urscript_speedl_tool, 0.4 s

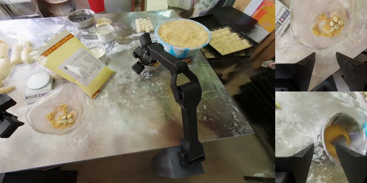R 41 555 585, -13 82 55, 70 -31 64, 46. L -504 494 176, 11 98 18, 85 0 -53, 46. Camera 664, 0 84 55, 100 0 0

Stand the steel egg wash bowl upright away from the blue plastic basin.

speedl(in_tool([0.007, -0.003, 0.031, 0.00, 0.00, 0.00]), a=5) # right
rq_move(118) # right
speedl(in_tool([0.000, 0.000, 0.000, 0.00, 0.00, 0.00]), a=5) # left
rq_move(120) # left
